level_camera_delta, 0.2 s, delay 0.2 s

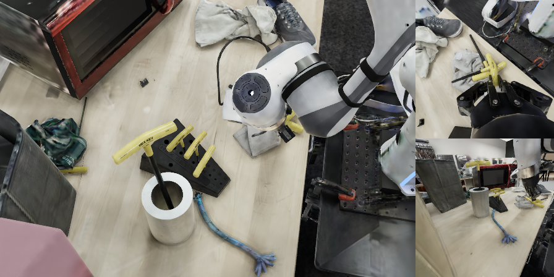R 160 967 616, 27 87 41, 57 20 -80, 19. Camera 1026, 0 86 51, 100 1 0

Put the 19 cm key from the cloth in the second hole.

R489451502494508501481
